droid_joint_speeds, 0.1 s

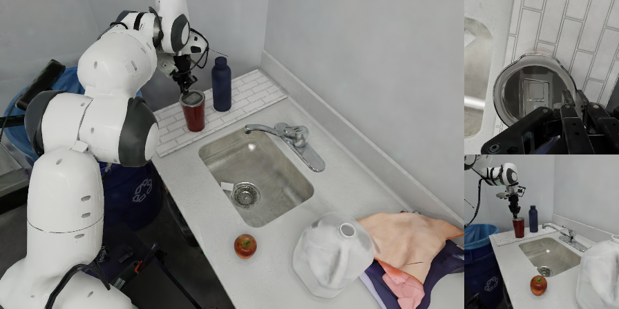R joints 23 33 12 -77 -8 109 37, 606 383 156, 0 0 -100, 1 100 0, 9. Camera 119 -313 874, 44 42 -79, 69 -72 0

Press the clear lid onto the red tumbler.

[-0.02, -0.04, 0.02, 0.01, 0.04, -0.05, -0.03, 1.00]
